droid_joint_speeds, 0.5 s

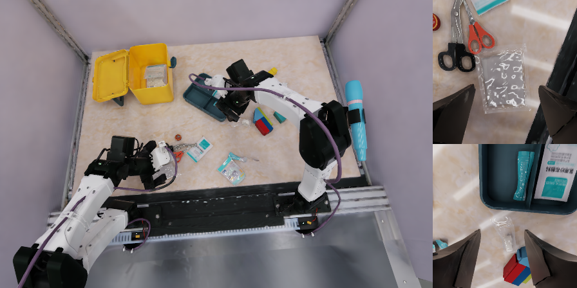R joints 28 111 85 -41 -13 -25, 365 -89 73, 22 38 -90, 83 -56 -3, 65. L joints -13 55 28 -42 34 54, 162 201 55, 18 -61 -77, -96 -29 1, 92. Camera -36 -3 840, 34 -1 -94, -8 -100 -2

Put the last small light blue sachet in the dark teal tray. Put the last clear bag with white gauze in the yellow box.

[0.15, -0.46, -0.59, 0.13, 0.02, 0.03, 0.30, 0.00, 0.00, 0.00, 0.00, 0.00, 0.00, 0.00]
